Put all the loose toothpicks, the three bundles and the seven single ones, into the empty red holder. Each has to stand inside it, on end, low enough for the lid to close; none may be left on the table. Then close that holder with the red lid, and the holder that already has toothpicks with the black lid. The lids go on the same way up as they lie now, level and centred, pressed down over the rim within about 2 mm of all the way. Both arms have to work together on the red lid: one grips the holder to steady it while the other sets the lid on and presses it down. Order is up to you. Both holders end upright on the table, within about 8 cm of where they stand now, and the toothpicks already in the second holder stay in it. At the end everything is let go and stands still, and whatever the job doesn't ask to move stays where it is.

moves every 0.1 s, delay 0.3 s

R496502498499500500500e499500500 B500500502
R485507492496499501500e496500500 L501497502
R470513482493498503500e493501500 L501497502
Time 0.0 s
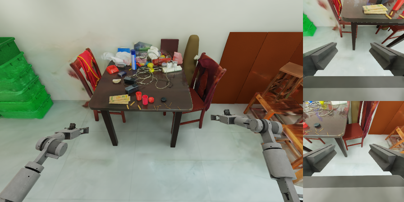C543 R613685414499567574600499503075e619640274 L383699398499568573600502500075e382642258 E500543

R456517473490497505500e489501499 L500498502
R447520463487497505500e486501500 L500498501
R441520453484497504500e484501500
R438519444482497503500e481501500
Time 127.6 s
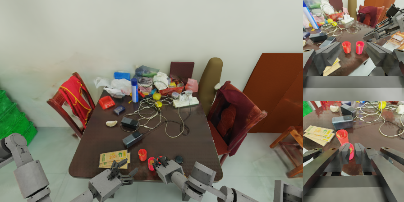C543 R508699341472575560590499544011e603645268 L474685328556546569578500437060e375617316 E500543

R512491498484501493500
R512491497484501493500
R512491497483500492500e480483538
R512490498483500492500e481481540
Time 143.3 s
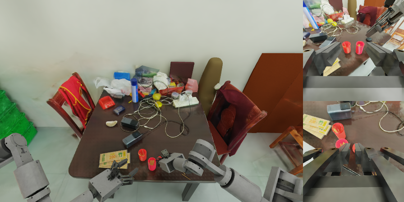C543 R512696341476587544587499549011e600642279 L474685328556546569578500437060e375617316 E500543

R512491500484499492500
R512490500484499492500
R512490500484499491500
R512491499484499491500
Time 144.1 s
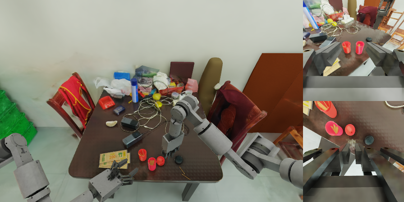C543 R523690341499600501585500553011e583629303 L474685328556546569578500437060e375617316 E500543

hold
hold
R504510501e504503497
R516537503e516512488
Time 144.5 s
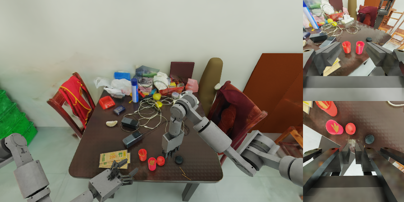C543 R523690340499600499585501553011e584629304 L474685328556546569578500437060e375617316 E500543

R531564503499501500500e528520479
R544576500e535522473
R546570496500500499500e533519473
R534546495e522512481
R514518496e509504492
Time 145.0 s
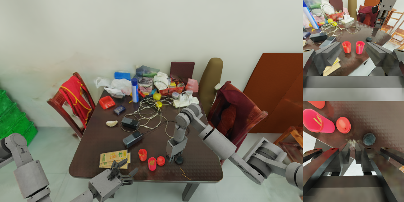C543 R531708342498600500585502553011e591633299 L474685328556546569578500437060e375617316 E500543

R503504499
hold
hold
hold
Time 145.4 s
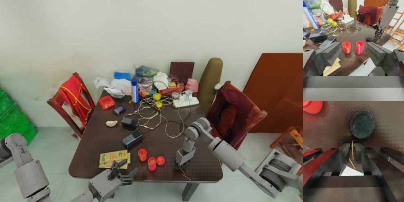C543 R543725340500600499585501553011e599638292 L474685328556546569578500437060e375617316 E500543

R500501500
R501502500
R502502500500500499500
R501503501
R500504500
R500503500
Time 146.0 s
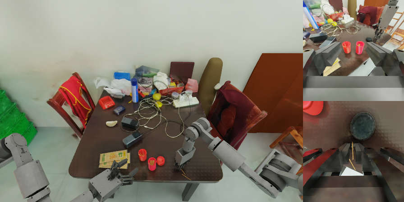C543 R543725341499600499585501553011e599638292 L474685328556546569578500437060e375617316 E500543

hold
hold
hold
hold
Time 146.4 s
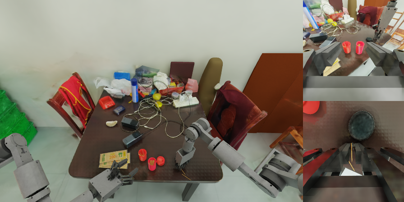C543 R543726341500600500585500553011e599638292 L474685328556546569578500437060e375617316 E500543

R500500500500500500494
R500502500500500500494
hold
hold
hold
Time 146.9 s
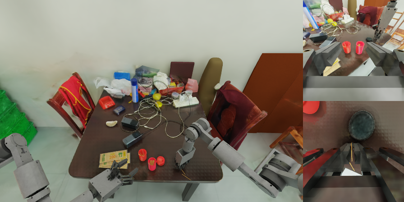C543 R543726341500600500585500553004e599638292 L474685328556546569578500437060e375617316 E500543

hold
R500501500
hold
hold
R500499501
R500498501
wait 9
R494490501
R487480502501500501500
R483482503504500502500
R482486503505500503500
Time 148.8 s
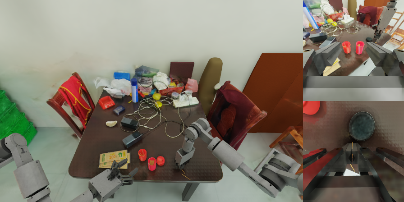C543 R543726341500600499585500553001e599638292 L474685328556546569578500437060e375617316 E500543

R482487503505499503500
R483488503505500503500
R483488502506500504500
R484488502506500504500
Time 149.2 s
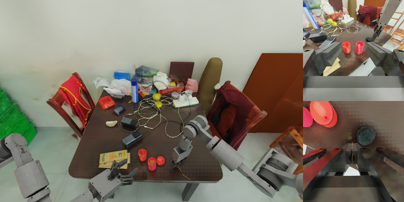C543 R536718343497600505585500553001e597638292 L474685328556546569578500437060e375617316 E500543

R484489502505500503500
R484489502505500503500
R484488502505500503500
R485489502505500503500
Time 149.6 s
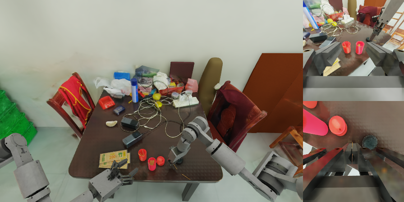C543 R529713344492599513585500553001e596639289 L474685328556546569578500437060e375617316 E500543

R485489502506499504500
R486489501506499504500
R487490501505500503500
R486490501505500503500
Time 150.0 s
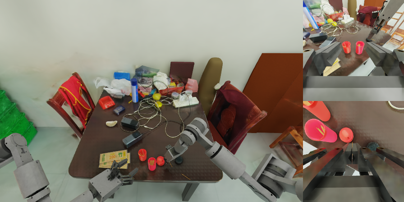C543 R522708345487597521585500553001e595640287 L474685328556546569578500437060e375617316 E500543

R486490501505500503500
R487490501505500503500
R488490501506500503500
R488491501506500504500
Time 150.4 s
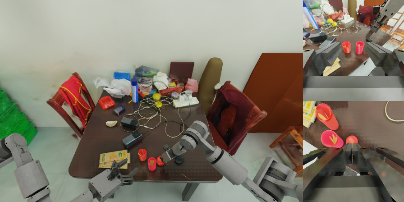C543 R516704345482594529585500553001e595641284 L474685328556546569578500437060e375617316 E500543

R488492501505500504500e505501498
R488491501505500503500e504501500
R489493500506499503500
R489493501506500503500
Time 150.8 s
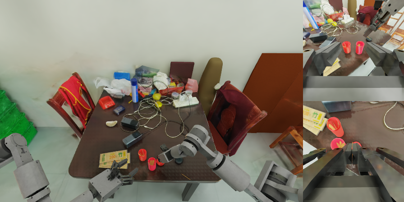C543 R511700345477590537585500553001e595642281 L474685328556546569578500437060e375617316 E500543

R489495501505500503500
R488497501505500503500
R489498500505500503500
R489498500505500504500
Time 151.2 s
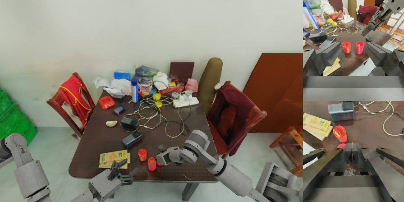C543 R506697346473585544585500553001e596642279 L474685328556546569578500437060e375617316 E500543

R490498500506500504500
R490498500506500503500e505501498
R491500500505500503500e505501500
R491501499505499503500
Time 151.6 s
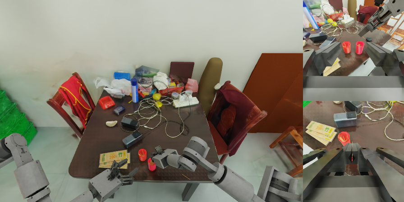C543 R501696347469580551585500552001e597643276 L474685328556546569578500437060e375617316 E500543

R494503499506499503500
R497506498506500503500
R500508498505500503500
R501508498505500503500
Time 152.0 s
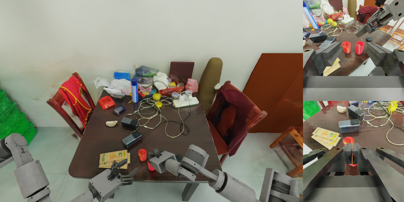C543 R496695346463572558585501553001e600644273 L474685328556546569578500437060e375617316 E500543

R502507498505500503500
R501507497505499503500
R502507497506500503500
R502506497506500503500
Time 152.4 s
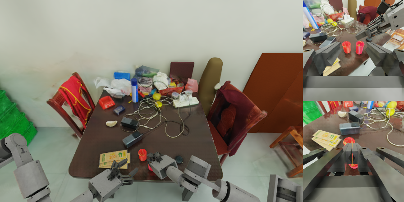C543 R496697346460566563585501552001e603645268 L474685328556546569578500437060e375617316 E500543

R501504498503499501500e505500497
R501503499503500501500
R501503499504500503500
R500503498503500502500
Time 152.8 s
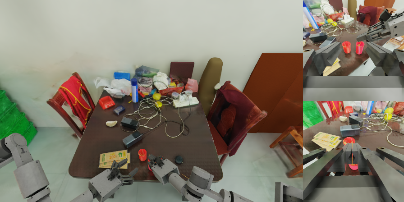C543 R497700345457559568585501553001e607646263 L474685328556546569578500437060e375617316 E500543

R501503498503500501500
R502503499504500502500
R501503498504500502500
R501503498503500501500
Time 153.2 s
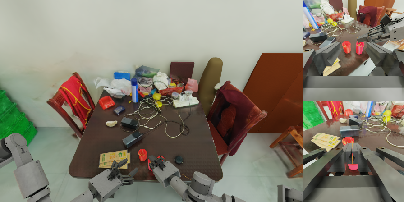C543 R498701345456555571585500552001e609646261 L474685328556546569578500437060e375617316 E500543

R500503498503499502500
R500502498504499502500
R501502498504500502500
R502503498504500502500
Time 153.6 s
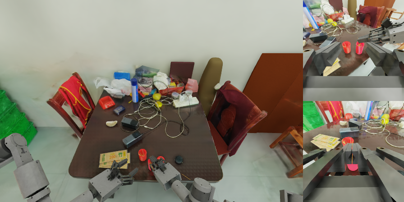C543 R498702344454549574585501552001e609646257 L474685328556546569578500437060e375617316 E500543

R500502498503500501500
R500502499
R500503499
R500503500
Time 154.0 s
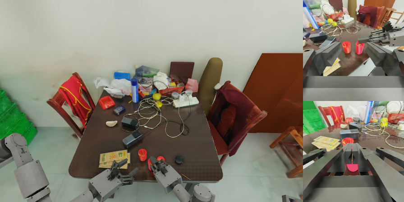C543 R499703344453543577585500552001e610646254 L474685328556546569578500437060e375617316 E500543

R499503500
R500502500
R500501500
R500501500
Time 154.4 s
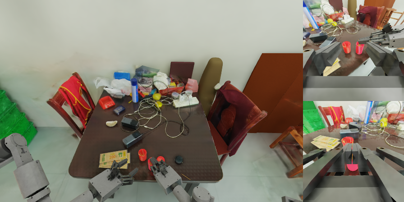C543 R499704344453543577585500552001e609646253 L474685328556546569578500437060e375617316 E500543

R500501500e502500505
Re502500505
hold
hold
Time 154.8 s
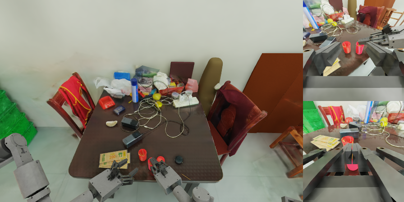C543 R498705343453543577585500552001e609646253 L474685328556546569578500437060e375617316 E500543

hold
R499500499500500500511
R500500500500500500511
R500500500500500501508
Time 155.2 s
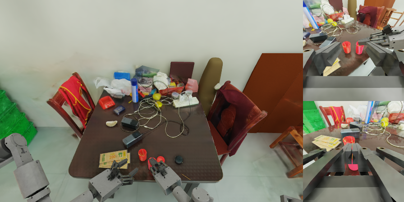C543 R498705343452543577585500553001e609646254 L474685328556546569578500437060e375617316 E500543

hold
hold
hold
hold
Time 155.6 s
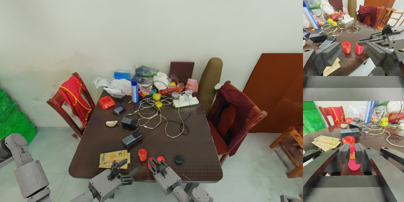C543 R498705343453543577585501552010e609646254 L474685328556546569578500437060e375617316 E500543

R500493500
R500486500
R505489498495498495500
R510493497489495490500
R511494497487495491500
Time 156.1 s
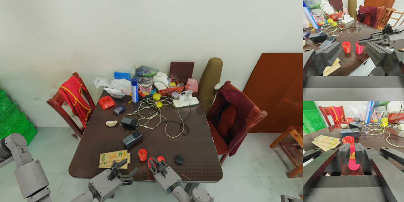C543 R498702343452543577585501553010e611646256 L474685328556546569578500437060e375617316 E500543

R511494498488496491500
R511493497487496490500
R511492497487495490500
R511492498488495490500
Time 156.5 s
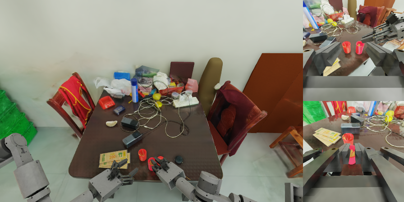C543 R502701341455560566581496559011e615646264 L474685328556546569578500437060e375617316 E500543

R511493498488496489500
R511492498488495489500
R510492498488495490500
R510492498488496490500
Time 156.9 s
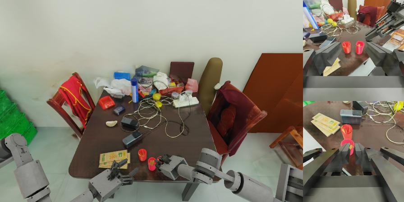C543 R508698340462578550575494566011e613643279 L474685328556546569578500437060e375617316 E500543

R511492497488495489500
R510492497488495489500
R510492497488496490500
R511492498488495490500
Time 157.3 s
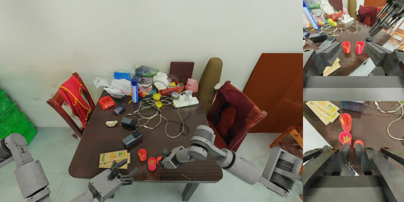C543 R513695338473591532568495573011e606638293 L474685328556546569578500437060e375617316 E500543

R511492498488495489500
R511491498488496489500
R510491497488495489500
R506495499494497494500
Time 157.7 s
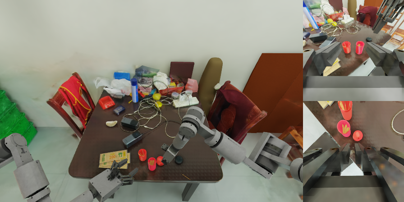C543 R519692337490599510561498579011e595631305 L474685328556546569578500437060e375617316 E500543

R500498501
hold
hold
hold
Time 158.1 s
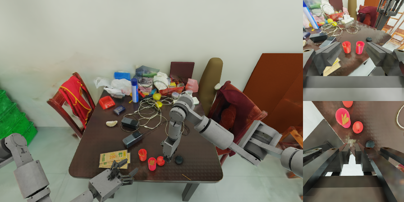C543 R522690337500600500557500582011e589626311 L474685328556546569578500437060e375617316 E500543

R505510500e506505495
R519537498499501501500e520517483
R536564495e536527468
R550576489e543529459
R553570485500501498500e541524460
R539546487e527514472
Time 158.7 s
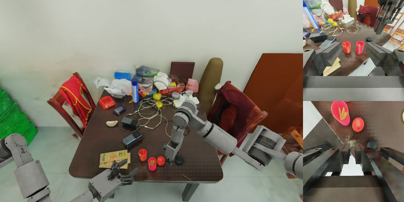C543 R527700336498600500557501582011e594630306 L474685328556546569578500437060e375617316 E500543

R516518493e511505488
R503503499
hold
hold
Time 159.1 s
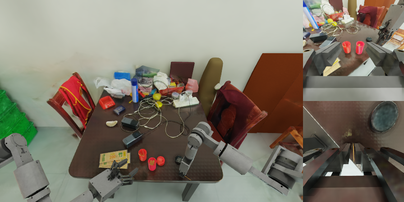C543 R545724331500600499558501581011e608638293 L474685328556546569577500437060e375617316 E500543

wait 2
R500502501500499500500
R500503501
R500503501
R500502501500499500500
R500502501
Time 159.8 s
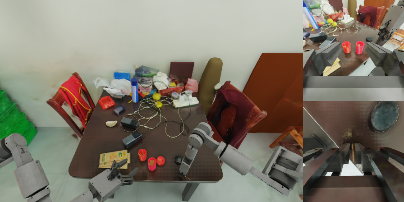C543 R545725331500600499557501582011e609638293 L474685328556546569578500437060e375617316 E500543

R500503501
R500503500
hold
hold
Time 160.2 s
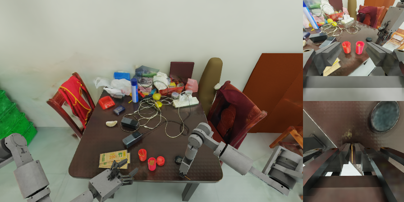C543 R545726332500600499557501582011e609638293 L474685328556546569578500437060e375617316 E500543

hold
hold
hold
R500499500
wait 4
R499500500500500500494
R500500500500500500494
hold
R500500500500500500505
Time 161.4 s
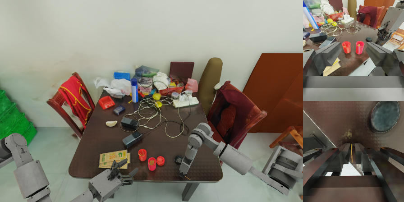C543 R545726332500600499557500582009e609638293 L474685328556546569578500437060e375617316 E500543

R500500500500500500505
hold
hold
hold
